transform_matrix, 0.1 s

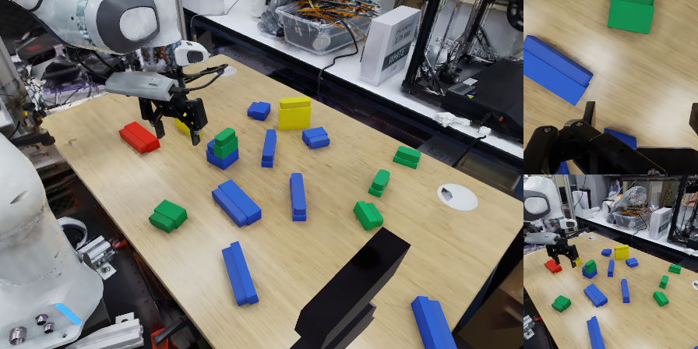R 316 138 158, -2 -10 -99, -59 81 -7, 87. Camera 138 -487 624, 40 62 -68, 84 -54 0
matrix: -0.808 -0.588 -0.024 0.316 -0.583 0.806 -0.103 0.138 0.080 -0.069 -0.994 0.158; gripper: 0.087

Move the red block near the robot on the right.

matrix: -0.691 -0.722 0.025 0.310 -0.719 0.684 -0.121 0.171 0.070 -0.101 -0.992 0.145
